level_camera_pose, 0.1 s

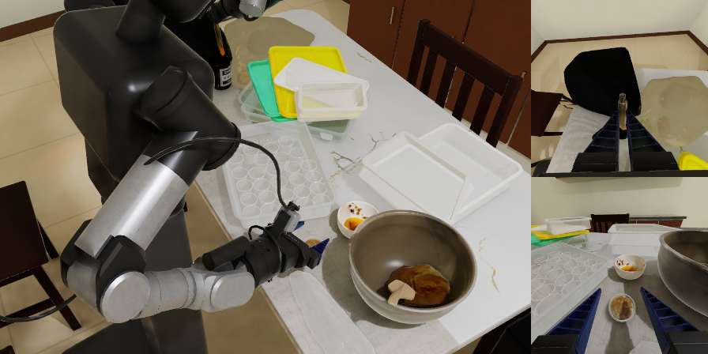R 104 899 744, 67 24 70, 72 0 -69, 72. L -155 745 1466, -48 58 66, 81 0 58, 14. Camera 978, 0 70 72, 100 1 0
R526725436567524570572500431072 L461686616452558566581500558014

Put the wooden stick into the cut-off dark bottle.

R526725436567525570572500431073 L461687617452558566581500558000
